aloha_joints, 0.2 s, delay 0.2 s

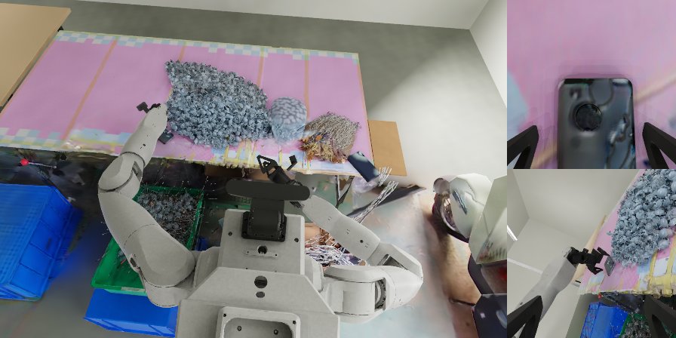R joints -22 -45 52 118 -111 9 -4, 534 15 178, 70 71 4, 30 -25 -92, 89. L joints 65 45 -73 -47 127 21 -59, 782 574 28, 30 43 -85, 82 -57 0, 89. Camera -165 14 1214, 54 3 -84, 9 -100 2
[1.131, 0.793, -1.280, -0.818, 2.217, 0.363, -1.021, 0.99, -0.391, -0.794, 0.914, 2.064, -1.934, 0.157, -0.078, 0.98]

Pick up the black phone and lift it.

[1.082, 0.769, -1.200, -0.795, 2.157, 0.374, -1.012, 0.97, -0.391, -0.794, 0.914, 2.064, -1.934, 0.157, -0.078, 1.00]
